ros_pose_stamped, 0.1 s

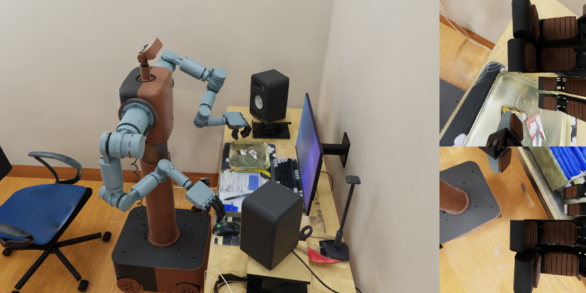R 303 -261 30, -20 28 -94, -57 74 35, 102, tips -76 -57 119, -104 -169 115, -83 -187 109, -14 -82 62, 5 -92 53. L 415 269 89, -18 7 -98, 61 79 -6, 39, tips -73 77 106, -77 126 112, -53 136 111, -12 82 60, 8 92 54. Camera 495 -1561 1272, -9 82 -56, 99 10 0
right_pose: {position: {x: 0.3033, y: -0.2607, z: 0.0302}, orientation: {x: 0.316, y: -0.932, z: -0.169, w: 0.052}}
right_gripper: {position: 0.1015}
right_thumb: {thumb_x: -0.0764, thumb_y: -0.0568, thumb_z: 0.1188}
right_index: {index_x: -0.1036, index_y: -0.1692, index_z: 0.1150}
right_middle: {middle_x: -0.0826, middle_y: -0.1873, middle_z: 0.1090}
right_ring: {ring_x: -0.0141, ring_y: -0.0818, ring_z: 0.0621}
right_little: {little_x: 0.0054, little_y: -0.0920, little_z: 0.0530}
left_pose: {position: {x: 0.4154, y: 0.2686, z: 0.0885}, orientation: {x: -0.326, y: -0.941, z: -0.003, w: 0.095}}
left_gripper: {position: 0.0393}
left_thumb: {thumb_x: -0.0729, thumb_y: 0.0766, thumb_z: 0.1057}
left_index: {index_x: -0.0766, index_y: 0.1258, index_z: 0.1123}
left_middle: {middle_x: -0.0533, middle_y: 0.1364, middle_z: 0.1109}
left_ring: {ring_x: -0.0121, ring_y: 0.0821, ring_z: 0.0603}
left_little: {little_x: 0.0082, little_y: 0.0923, little_z: 0.0543}

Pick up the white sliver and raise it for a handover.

right_pose: {position: {x: 0.3065, y: -0.2555, z: 0.0303}, orientation: {x: 0.276, y: -0.945, z: -0.170, w: 0.040}}
right_gripper: {position: 0.1011}
right_thumb: {thumb_x: -0.0759, thumb_y: -0.0565, thumb_z: 0.1188}
right_index: {index_x: -0.1037, index_y: -0.1693, index_z: 0.1150}
right_middle: {middle_x: -0.0827, middle_y: -0.1875, middle_z: 0.1089}
right_ring: {ring_x: -0.0141, ring_y: -0.0816, ring_z: 0.0617}
right_little: {little_x: 0.0054, little_y: -0.0919, little_z: 0.0527}
left_pose: {position: {x: 0.4130, y: 0.2683, z: 0.0855}, orientation: {x: -0.327, y: -0.940, z: -0.001, w: 0.098}}
left_gripper: {position: 0.0422}
left_thumb: {thumb_x: -0.0728, thumb_y: 0.0771, thumb_z: 0.1053}
left_index: {index_x: -0.0764, index_y: 0.1254, index_z: 0.1122}
left_middle: {middle_x: -0.0531, middle_y: 0.1359, middle_z: 0.1108}
left_ring: {ring_x: -0.0121, ring_y: 0.0821, ring_z: 0.0604}
left_little: {little_x: 0.0082, little_y: 0.0921, little_z: 0.0538}
